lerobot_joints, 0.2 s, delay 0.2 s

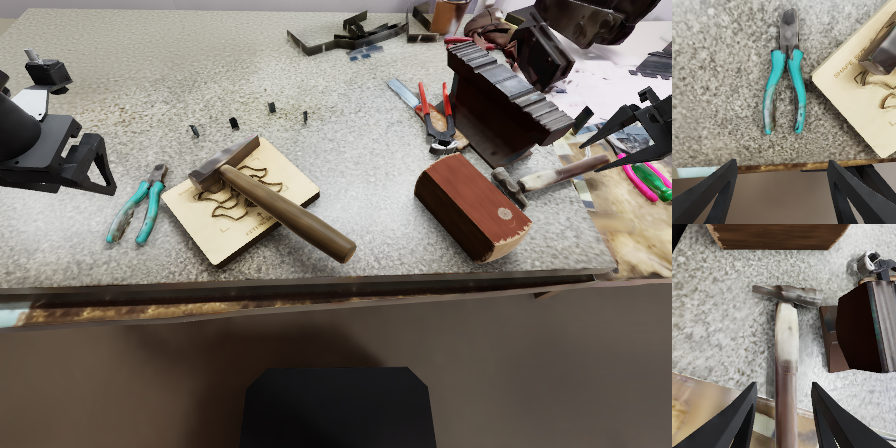R joints -86 62 103 -72 17 59 -52, 545 -400 80, 0 57 -82, 92 33 22, 42. L joints 97 -73 -110 124 98 47 -65, 450 344 122, 11 0 -99, -5 -100 0, 70. Torso joints 20. Base. Camera 215 29 431, 50 -2 -86, -1 -100 2
{"right_j1.pos": -86.2, "right_j2.pos": 62.5, "right_j3.pos": 102.8, "right_j4.pos": -71.9, "right_j5.pos": 17.0, "right_j6.pos": 59.4, "right_j7.pos": -52.3, "right_grip.pos": 42, "left_j1.pos": 96.8, "left_j2.pos": -72.6, "left_j3.pos": -110.5, "left_j4.pos": 123.8, "left_j5.pos": 97.7, "left_j6.pos": 47.2, "left_j7.pos": -65.1, "left_grip.pos": 70, "t1.pos": 20.0, "forward.pos": 0.0, "left.pos": 0.0, "turn_left.pos": 0.0}

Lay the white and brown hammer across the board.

{"right_j1.pos": -85.0, "right_j2.pos": 62.1, "right_j3.pos": 102.6, "right_j4.pos": -71.9, "right_j5.pos": 15.4, "right_j6.pos": 58.8, "right_j7.pos": -50.3, "right_grip.pos": 43, "left_j1.pos": 96.8, "left_j2.pos": -72.6, "left_j3.pos": -110.5, "left_j4.pos": 123.8, "left_j5.pos": 97.7, "left_j6.pos": 47.2, "left_j7.pos": -65.1, "left_grip.pos": 71, "t1.pos": 20.0, "forward.pos": 0.0, "left.pos": 0.0, "turn_left.pos": 0.0}
